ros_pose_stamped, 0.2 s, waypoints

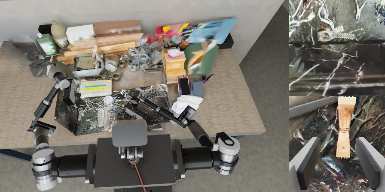R 367 9 59, -1 1 -100, 59 81 0, 33. L 475 425 199, -2 1 -100, -100 -4 2, 82. Camera -119 -48 1272, 49 -1 -87, -6 -100 -2
right_pose: {position: {x: 0.3671, y: 0.0086, z: 0.0594}, orientation: {x: -0.310, y: -0.951, z: -0.003, w: 0.005}}
right_gripper: {position: 0.0329}
left_pose: {position: {x: 0.4748, y: 0.4246, z: 0.1992}, orientation: {x: 0.721, y: -0.693, z: -0.011, w: 0.004}}
left_gripper: {position: 0.0820}

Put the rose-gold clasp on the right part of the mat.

right_pose: {position: {x: 0.3698, y: 0.0105, z: 0.0512}, orientation: {x: -0.313, y: -0.950, z: -0.001, w: 0.003}}
right_gripper: {position: 0.0328}
left_pose: {position: {x: 0.4748, y: 0.4248, z: 0.1992}, orientation: {x: 0.721, y: -0.693, z: -0.011, w: 0.004}}
